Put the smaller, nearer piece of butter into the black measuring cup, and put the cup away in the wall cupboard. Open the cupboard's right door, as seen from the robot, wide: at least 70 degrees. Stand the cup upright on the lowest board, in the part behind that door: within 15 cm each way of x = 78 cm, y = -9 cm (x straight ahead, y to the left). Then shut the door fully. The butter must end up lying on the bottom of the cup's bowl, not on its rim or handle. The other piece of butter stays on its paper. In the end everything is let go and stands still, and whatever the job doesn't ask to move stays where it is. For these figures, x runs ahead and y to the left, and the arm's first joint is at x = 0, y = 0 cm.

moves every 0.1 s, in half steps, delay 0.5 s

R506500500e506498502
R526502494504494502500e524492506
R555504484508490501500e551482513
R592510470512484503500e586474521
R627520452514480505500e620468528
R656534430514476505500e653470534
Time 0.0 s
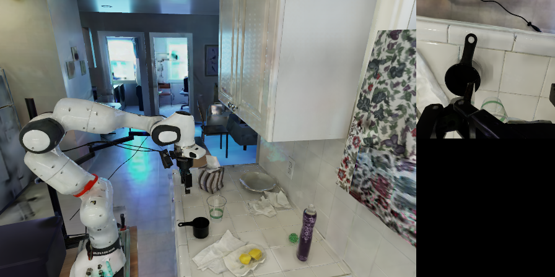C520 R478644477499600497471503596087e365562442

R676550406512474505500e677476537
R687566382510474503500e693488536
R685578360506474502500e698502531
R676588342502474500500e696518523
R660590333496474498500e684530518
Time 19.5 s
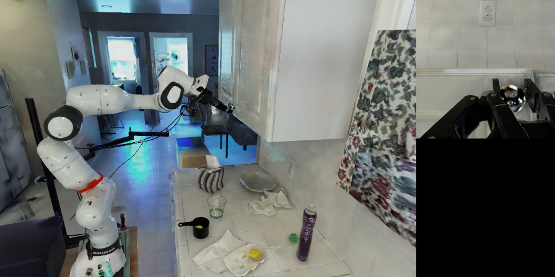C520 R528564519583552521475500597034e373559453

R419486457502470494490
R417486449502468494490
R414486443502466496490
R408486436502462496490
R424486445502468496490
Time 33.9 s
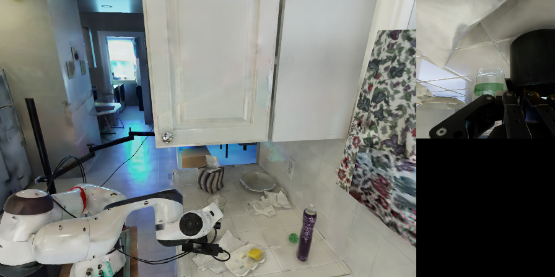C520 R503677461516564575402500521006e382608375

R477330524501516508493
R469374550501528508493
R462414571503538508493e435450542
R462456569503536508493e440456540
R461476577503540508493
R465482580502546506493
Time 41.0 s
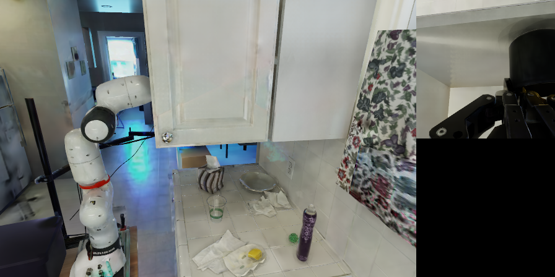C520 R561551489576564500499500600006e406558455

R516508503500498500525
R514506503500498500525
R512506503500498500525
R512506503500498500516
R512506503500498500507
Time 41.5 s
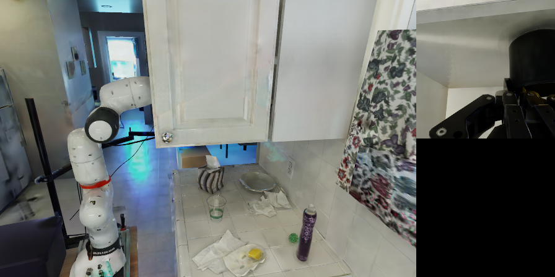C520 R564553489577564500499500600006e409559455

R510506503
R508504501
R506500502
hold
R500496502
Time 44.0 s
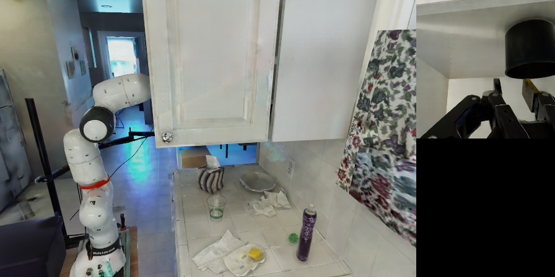C520 R557545489578562502498500600031e403558454

R380528480
R397526483500498502500
R392526479502494502493
R390528475502492502493
R384528469500488500494
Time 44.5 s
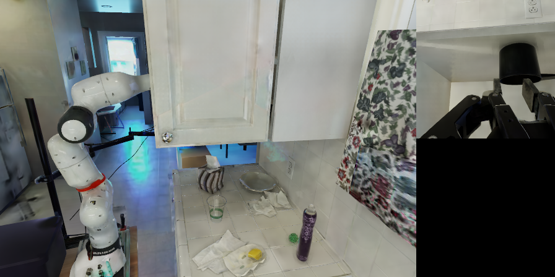C520 R541544489578563503495500600031e389557450

R402526472500490500500
R398526469500488500495
R398528467502488500495
R392530465502486500495
R406528470500488502500
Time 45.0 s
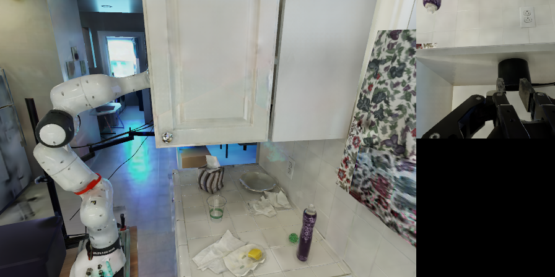C520 R524544486578562506492500600024e374559444

R402528468500486502495
R398528469500486502495
R394528465502484500500
R408528472502486500500
R406528470502486500495e429564453
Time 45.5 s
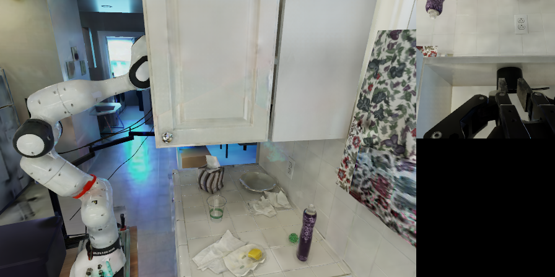C520 R510544481579561511486500599019e360564437

R404530468502484500495e431568452
R397530465500484500500
R414528468500486500500
R411528464502484500500
R411528460502482500500
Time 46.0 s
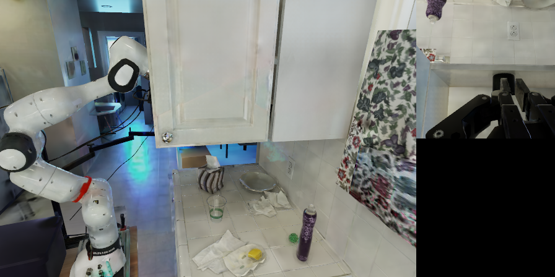C520 R496544476578560517479500598014e350571430

R407528454502478500500
R421526461502482500500
R423526457502480500493
R423526451502478500493
R420526443502474500495
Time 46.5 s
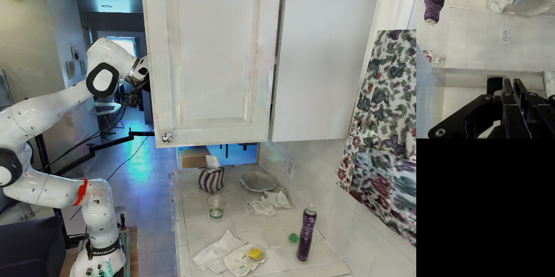C520 R480545470578558524470501595009e340582424

R433524452504478500500
R435522448504476500500
R436522442504474500500
R436522434502470500490
R446518443502474500497e501548458
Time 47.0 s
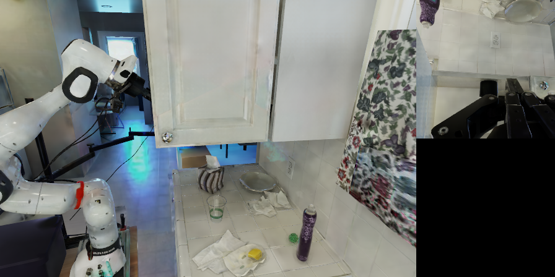C520 R467546461575557533459501591002e334592415

R448514439504472500498e507544459
R452512433502470500500
R451512423502468502500
R460510436502474502500
R470508432504470502500e527518458
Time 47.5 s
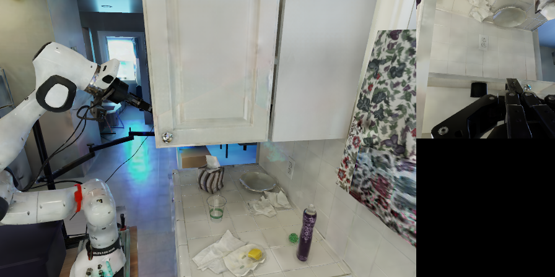C520 R457547451571556543448501585002e333601408

R475508425504468500500e535510456
R478508413504464500500
R486506433502474502500
R508506437502472502500
R528506438502470502500
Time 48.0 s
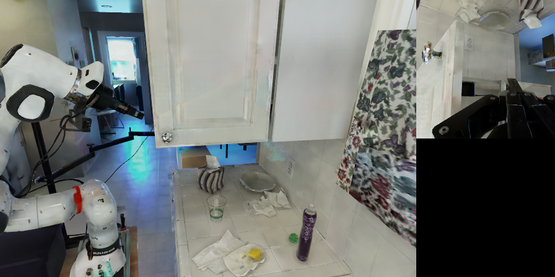C520 R448548437563554556433501574000e335608401

R544508429502468502500e579470453
R542506441502474504500e566468466
R559504454500478506500
R572502467498480506500
R586502472498478506500
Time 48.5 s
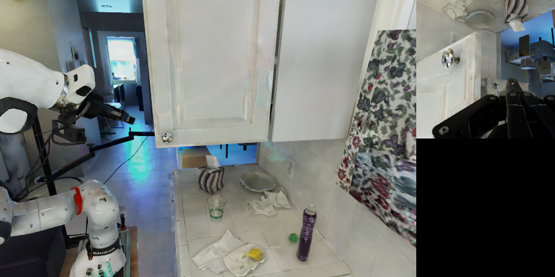C520 R445548424553551567421502561000e341609394

R592502500496480506500
R592504526496482506500
R579504539496486506500
R548504559496498506500
R525502571498508504500
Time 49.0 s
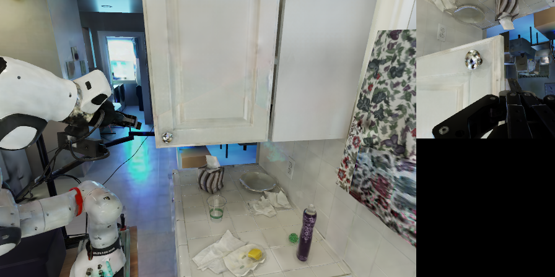C520 R454549414543548577412502548000e352606386

R507504574498514504500
R497510584498522504500e430492539
R496514594500526506500e421494545
R498518598500528506500
R505522602501528508500
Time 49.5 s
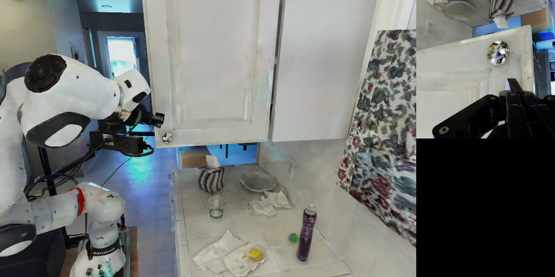C520 R467548419533549581407501538000e364601383

R513522603501528508500
R515522605503528508500
R515520583503522508500
R519520583504524506500
R525518583504524506500
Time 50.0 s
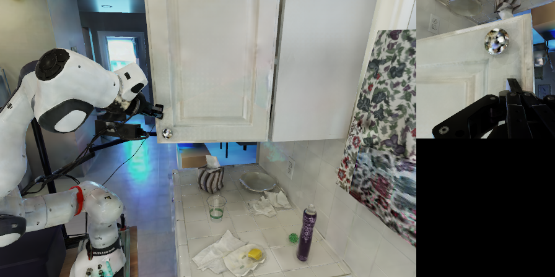C520 R465546434541549577411503546000e355599388

R528516590504526506500
R525518577504524506500
R529518578502524506500e471476548
R535516580502526504500
R540516586502528504500
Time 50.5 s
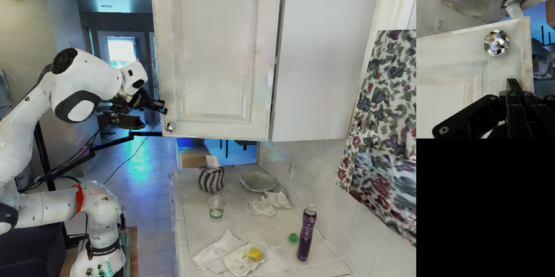C520 R466547449549550571417503555000e348598394

R535516570502524504500
R541516572502524504500
R547514571504524504500
R551512577504526504500
R544512563504524504500
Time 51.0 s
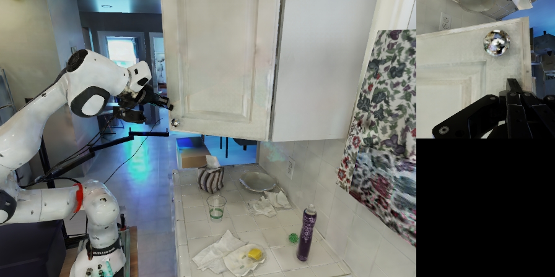C520 R470547466557550565424502565000e344594401

R550512565504524504500
R554510565504526504500
R561510570504528502500
R552510557504524502500
R558510556502524502500
